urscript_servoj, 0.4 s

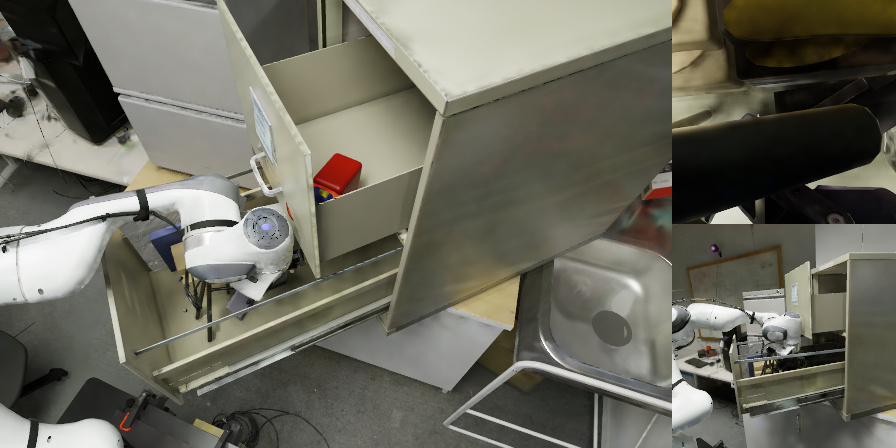R joints -108 -40 74 -123 57 103 84, 529 -119 199, 20 22 -96, 66 -75 -4, 91. Camera 156 -453 1107, 51 22 -83, 39 -92 -1
servoj([-1.8773, -0.6902, 1.2926, -2.1501, 0.9909, 1.8054, 1.4678])
rq_move(0)

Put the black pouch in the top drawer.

servoj([-1.8754, -0.6858, 1.2980, -2.1569, 1.0041, 1.8208, 1.4598])
